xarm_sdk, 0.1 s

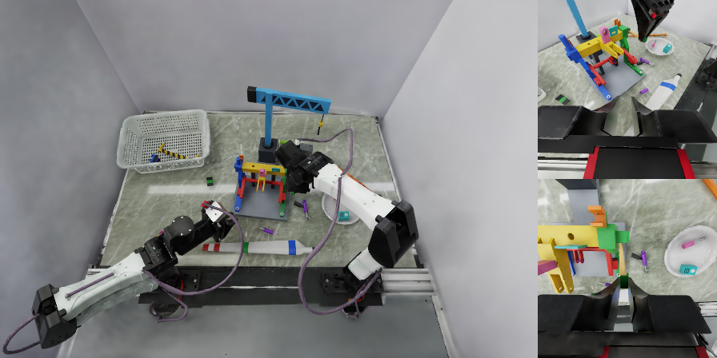R 281 -109 153, 46 -2 -89, -12 -99 -4, 15. L 170 95 158, 64 -74 -22, -76 -65 1, 25. Camera -150 -2 952, 50 -2 -86, 0 -100 2
right.set_servo_cartesian([280.8, -109.3, 152.9, -177.7, -27.2, -7.9])
right.set_gripper_position(151)
left.set_servo_cartesian([170.3, 94.6, 157.7, 178.1, -77.2, -47.4])
left.set_gripper_position(240)

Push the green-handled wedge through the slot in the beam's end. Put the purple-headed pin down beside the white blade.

right.set_servo_cartesian([285.7, -106.5, 151.0, -177.9, -26.8, -7.7])
right.set_gripper_position(0)
left.set_gripper_position(235)
